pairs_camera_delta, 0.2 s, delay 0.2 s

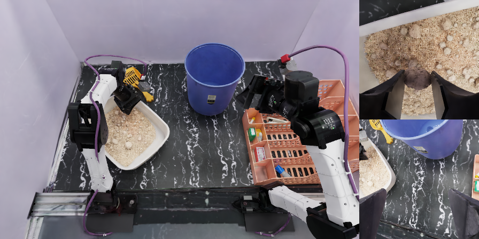R 225 -68 733, -31 -45 84, 92 8 38, 86. L -240 -47 1068, 23 37 90, 56 71 -44, 33. Camera 972, -1 -51 -86

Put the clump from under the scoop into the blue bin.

R: position x=+0 y=+0 z=+0 | L: position x=+28 y=-43 z=-73 rotation rx=+5.7 ry=+9.2 rz=-11.3 grip=-33
